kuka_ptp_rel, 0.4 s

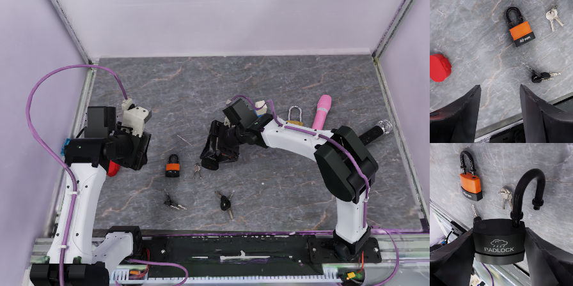R joints 43 112 76 -19 -22 55, 277 78 75, 13 64 -76, -4 -76 -65, 53. L joints 0 59 61 -60 14 21, 227 275 190, 50 -25 -83, -43 -90 1, 43. Camera -160 37 979, 47 3 -88, 0 -100 -3

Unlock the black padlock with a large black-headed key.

R: PTP_REL {A1 -0.45, A2 1.05, A3 -3.62, A4 4.55, A5 0.12, A6 -0.22}
R: GRIP(39.7)
L: PTP_REL {A1 0.18, A2 0.08, A3 0.13, A4 -0.32, A5 0.34, A6 0.31}
L: GRIP(41.7)
